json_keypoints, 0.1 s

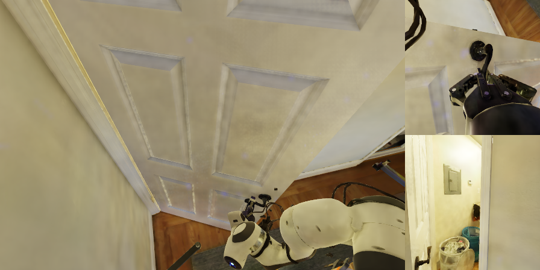R 499 168 128, 68 -61 -40, -33 23 -92, 15. Camera 235 507 1101, 60 -16 -79, -26 -97 0
{"arm": {"points": [417.2, 242.0, 175.8, 504.9, 164.3, 144.1, 493.3, 172.5, 111.7]}}

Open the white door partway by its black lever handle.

{"arm": {"points": [408.6, 248.8, 176.2, 494.6, 173.7, 137.3, 486.2, 180.4, 114.1]}}
